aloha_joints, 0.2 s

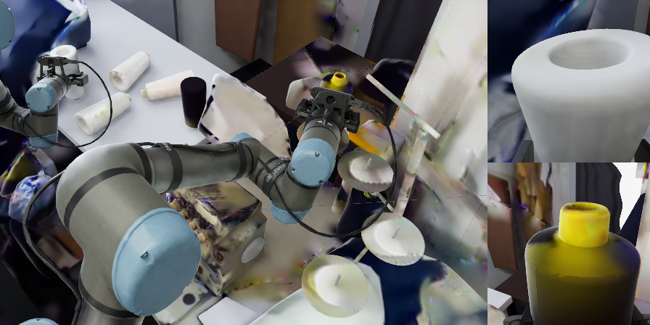R joints -94 -116 -94 11 117 -9, 782 -366 379, 88 39 -27, 41 -91 0, 70. L joints -67 -124 -136 54 115 -8, 533 502 123, 61 70 -38, 74 -67 -5, 87. Camera 49 -720 1014, 51 43 -74, 69 -73 5
[-1.170, -2.172, -2.374, 0.951, 2.001, -0.142, 1.00, -1.640, -2.026, -1.638, 0.193, 2.048, -0.159, 0.80]

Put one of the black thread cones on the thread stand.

[-1.160, -2.187, -2.353, 0.949, 1.992, -0.137, 0.54, -1.640, -2.030, -1.643, 0.201, 2.048, -0.159, 1.00]
